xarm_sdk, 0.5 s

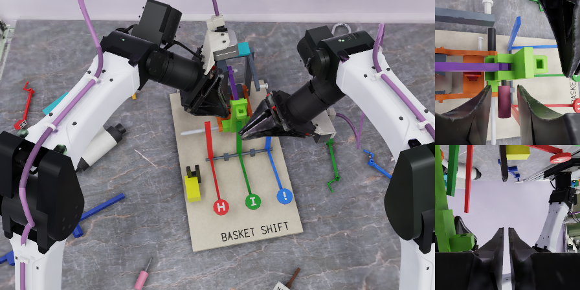R 353 -44 169, -25 66 -71, -96 -27 9, 5. L 422 4 160, -1 -84 -54, -95 -15 26, 28. Camera 5 6 868, 42 1 -91, 0 -100 -1
right.set_servo_cartesian([353.2, -43.8, 168.8, 173.0, 44.2, -79.2])
right.set_gripper_position(51)
left.set_servo_cartesian([421.6, 3.6, 159.5, 154.4, -53.1, -59.9])
left.set_gripper_position(270)

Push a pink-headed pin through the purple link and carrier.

right.set_servo_cartesian([353.3, -43.8, 168.0, 172.8, 44.2, -79.3])
right.set_gripper_position(49)
left.set_servo_cartesian([421.2, 3.4, 163.6, 154.7, -53.7, -59.7])
left.set_gripper_position(276)
